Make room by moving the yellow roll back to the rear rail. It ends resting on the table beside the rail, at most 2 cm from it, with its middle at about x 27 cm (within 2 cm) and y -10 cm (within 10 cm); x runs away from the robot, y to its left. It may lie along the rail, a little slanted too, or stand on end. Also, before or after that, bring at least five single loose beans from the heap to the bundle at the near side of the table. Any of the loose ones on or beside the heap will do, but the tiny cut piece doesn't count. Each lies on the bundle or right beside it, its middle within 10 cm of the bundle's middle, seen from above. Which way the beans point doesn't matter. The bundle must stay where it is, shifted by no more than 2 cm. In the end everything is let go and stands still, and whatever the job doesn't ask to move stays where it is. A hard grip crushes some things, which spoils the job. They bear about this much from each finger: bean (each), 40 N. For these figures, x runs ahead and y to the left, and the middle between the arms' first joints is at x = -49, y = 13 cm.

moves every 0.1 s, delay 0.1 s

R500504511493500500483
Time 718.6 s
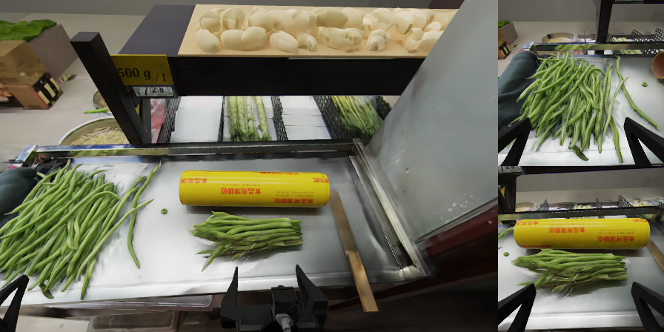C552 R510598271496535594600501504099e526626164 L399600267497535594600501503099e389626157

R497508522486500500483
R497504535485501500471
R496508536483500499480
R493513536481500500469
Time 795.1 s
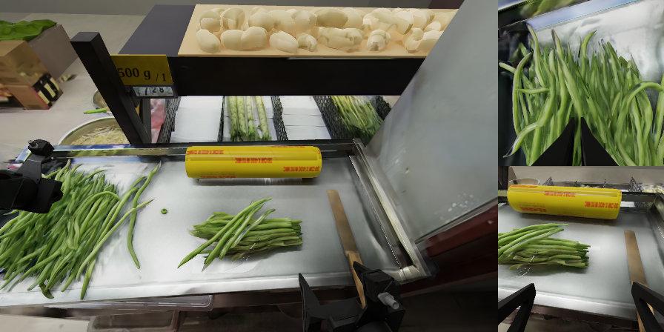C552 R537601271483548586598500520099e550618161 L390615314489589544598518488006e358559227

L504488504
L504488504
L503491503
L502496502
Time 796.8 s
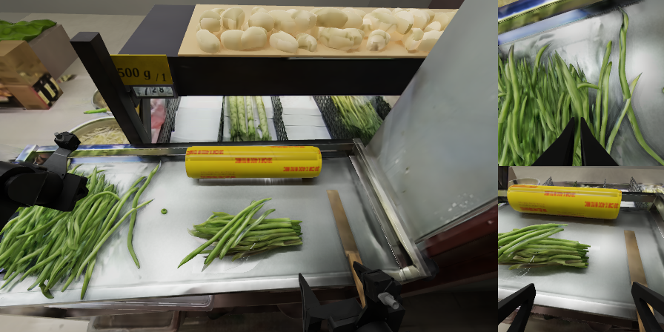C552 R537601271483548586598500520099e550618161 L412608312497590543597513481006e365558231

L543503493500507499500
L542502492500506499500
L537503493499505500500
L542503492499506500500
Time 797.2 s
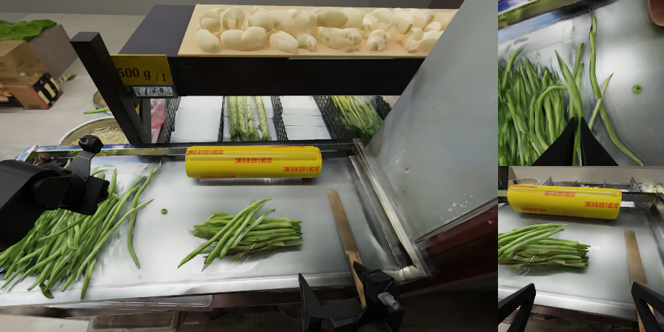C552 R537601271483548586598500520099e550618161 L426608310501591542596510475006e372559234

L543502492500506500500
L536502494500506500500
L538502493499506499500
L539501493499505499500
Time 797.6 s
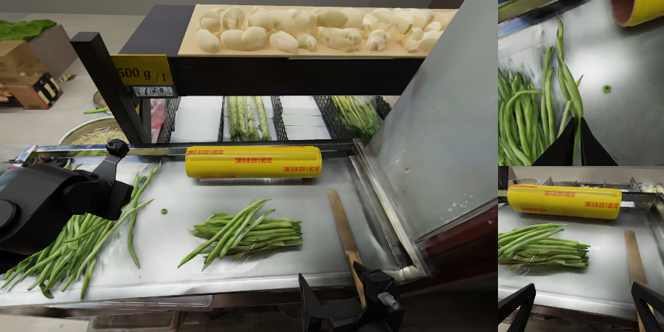C552 R537601271483548586598500520099e550618161 L437608308505591541595508470006e378560237

L536501493500505500500
L538502493500505500500
L538502493499504500500e527496508
L533502495499504500500e524495507
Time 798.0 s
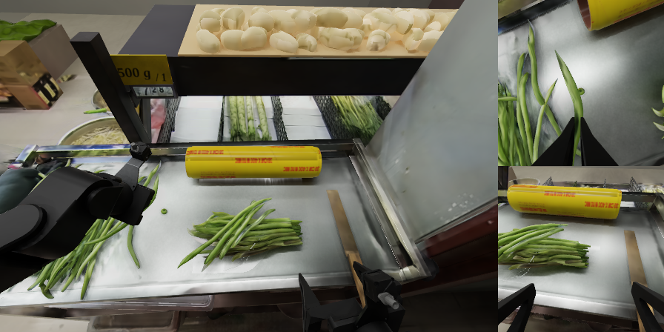C552 R537601271483548586598500520099e550618161 L449608305508591540594506466006e385560239

L537501494499505500500
L537502494499504499500
L533504494499503500500
L537503492499504499500
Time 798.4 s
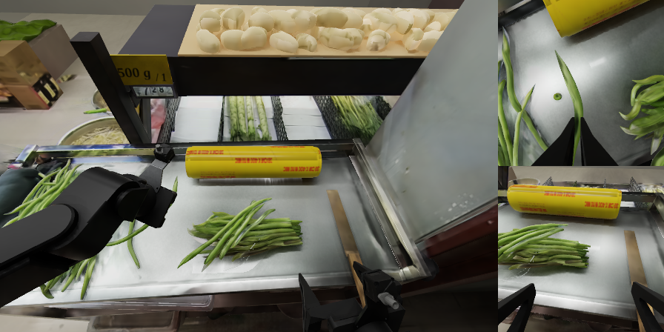C552 R537601271483548586598500520099e550618161 L461607304512592538592505461006e393559241

L538503493499505499500
L532502494499504500500
L535502493499504500500
L538502493499504499500
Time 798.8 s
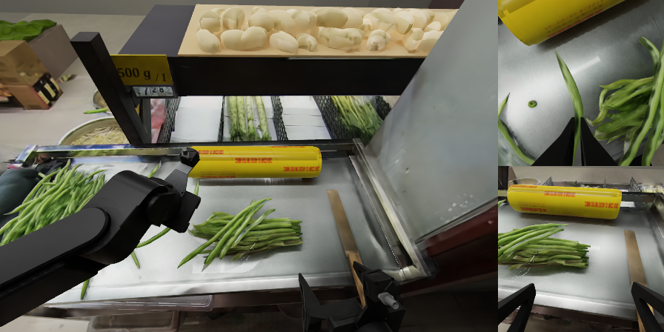C552 R537601271483548586598500520099e550618161 L472607302515592537590503457006e401559242

L533502493499503499500
L534502492499504500500
L531503494499504500500
L531503494500503500500
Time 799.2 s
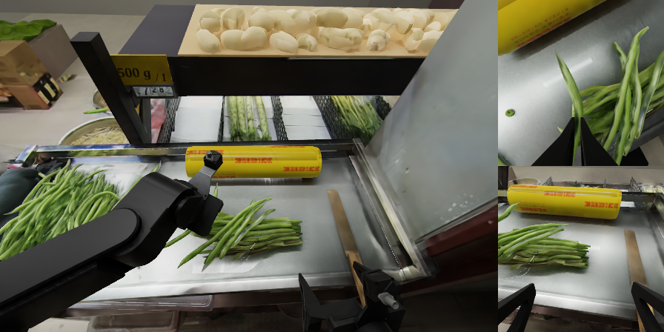C552 R537601271483548586598500520099e550618161 L483608301518592535588501453006e409559243

L524503494
L519505495500502500500
L516507497e515496500
L516508496499502500500e516496499
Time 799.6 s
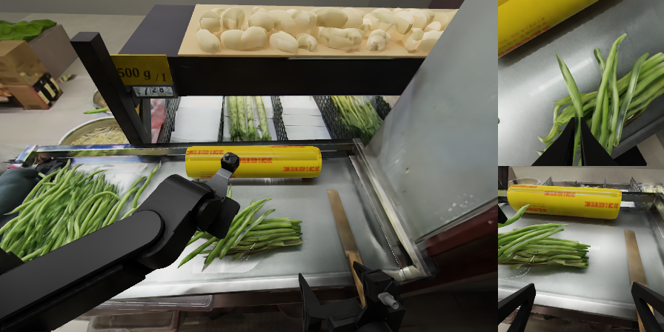C552 R537601271483548586598500520099e550618161 L489608300520592535588500452006e414559243

L516505496500503502500
L515504496
L512506496
L509508496
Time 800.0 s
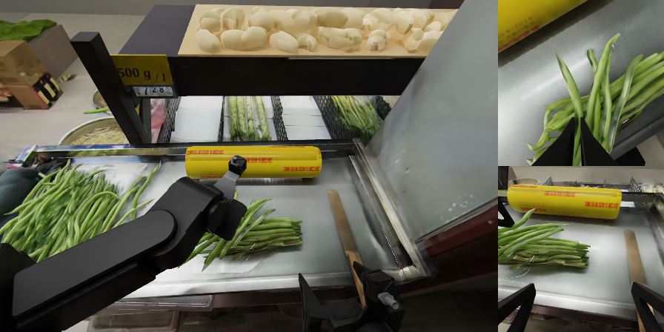C552 R537601271483548586598500520099e550618161 L492610300520592534587500451006e417558243

L507511496
L507512495
L507509494500501500516
L508506494500501500516
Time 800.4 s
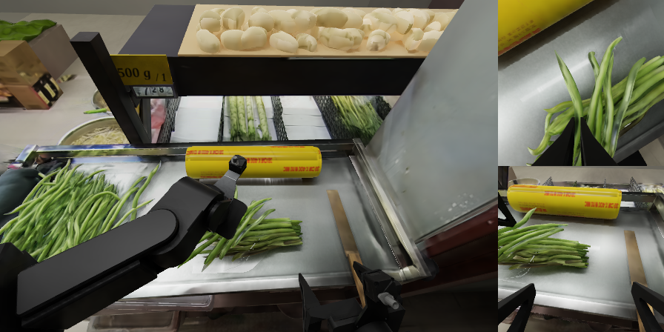C552 R537601271483548586598500520099e550618161 L492610301520592535587500451009e418558243

L508507493499502501510
L507507493
L508506493
L507506495
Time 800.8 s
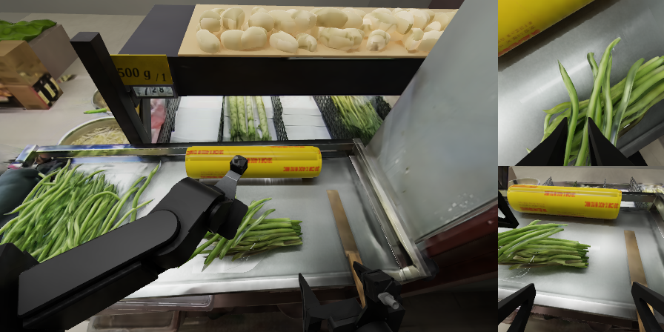C552 R537601271483548586598500520099e550618161 L493610300520591535587501450021e419558243

L504506496
L500505498
L499502500
hold
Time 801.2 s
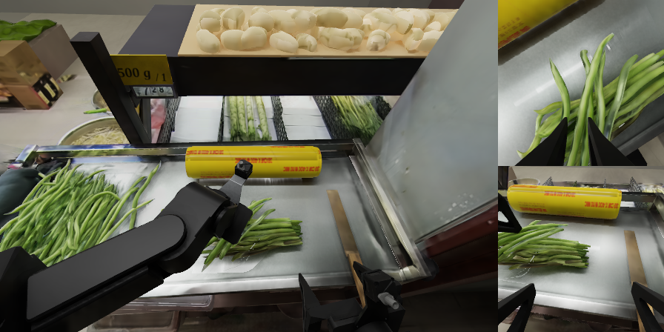C552 R537601271483548586598500520099e550618161 L494612299520592534586500449021e420558242

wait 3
L498490497
L496480495
L489468490503503498508
L477462489505505496508
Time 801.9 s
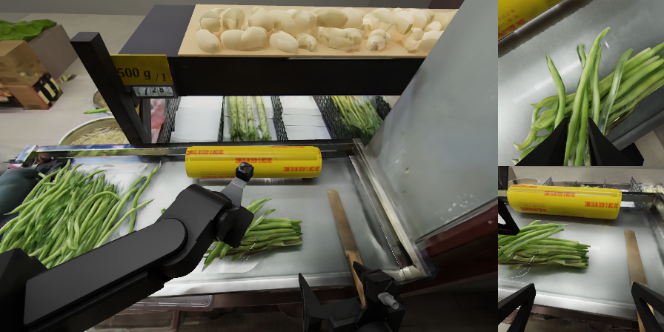C552 R537601271483548586598500520099e550618161 L495610296520593532586499449023e418558242

L464466492507506496519
L463474490507506495515
L477481489505505496508
L478483486506506495515
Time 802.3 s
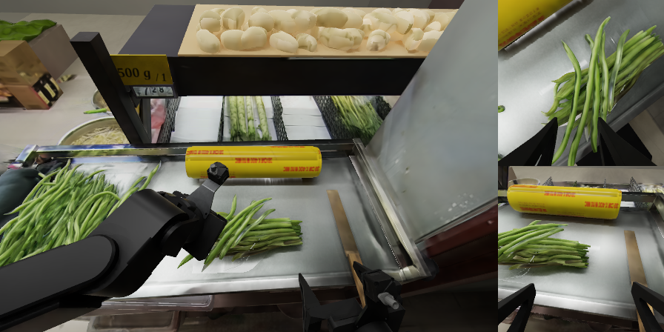C552 R537601271483548586598500520099e550618161 L482601290526589537582500443042e399558242

L475484485506507495515
L471489487504504496508
L473492492504502496514
L482490489504504496514
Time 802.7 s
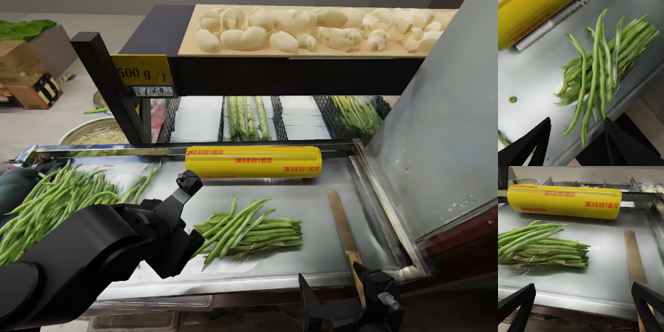C552 R537601271483548586598500520099e550618161 L474598285532586539578500437062e387559240

L482490490503504497508
L482491494503502497500
L484492496503501497500
L489494497502501498500
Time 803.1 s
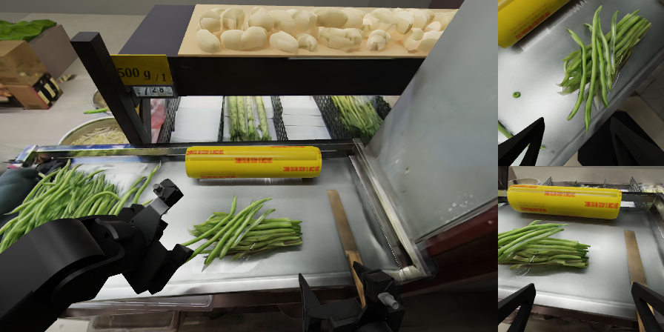C552 R537601271483548586598500520099e550618161 L470597281536584540575499433070e381560238

L490494499502501498507
L490492499502500498507
L487493498502500498500
L487493498502501498500
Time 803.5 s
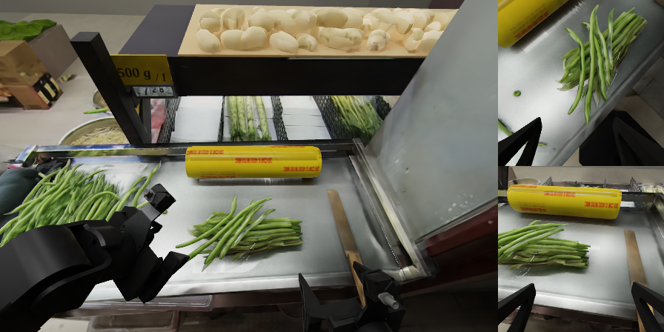C552 R537601271483548586598500520099e550618161 L468596280538583540573500432076e377560237

L486494498
L489494500502499499500
L493494500
L495495501
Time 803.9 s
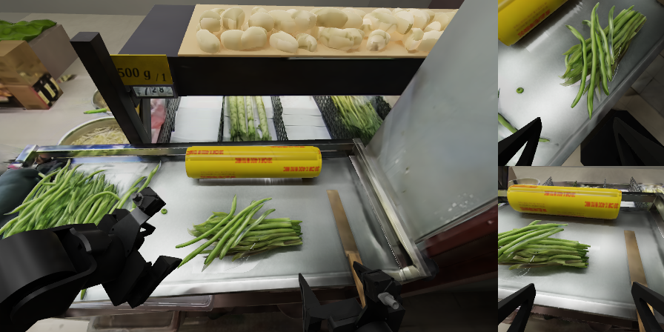C552 R537601271483548586598500520099e550618161 L466596279539583541573500431076e375560236

L494496501
L494496501
L494496501
L495496502
